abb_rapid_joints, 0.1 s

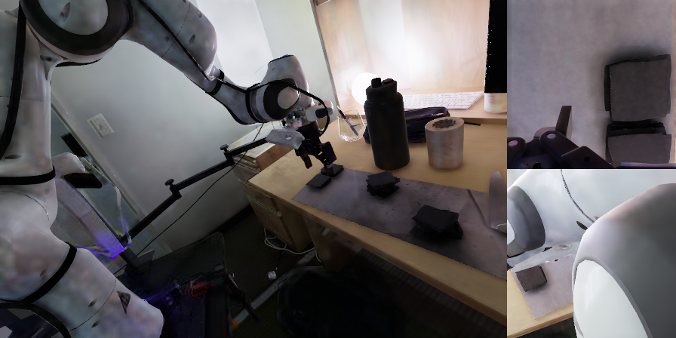R joints 19 35 8 -109 -9 145 11, 561 283 53, 1 -1 -100, -34 94 -1, 88. Camera 387 -373 457, -1 91 -42, 91 -17 -38
MoveAbsJ [19.3,35.4,7.7,-109.4,-8.9,144.7,11.1], vmax, fine, tool0;
g_MoveTo 87.9;

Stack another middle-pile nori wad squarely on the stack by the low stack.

MoveAbsJ [16.8,35.0,4.5,-106.4,-4.4,141.7,17.8], vmax, fine, tool0;
g_MoveTo 88.0;
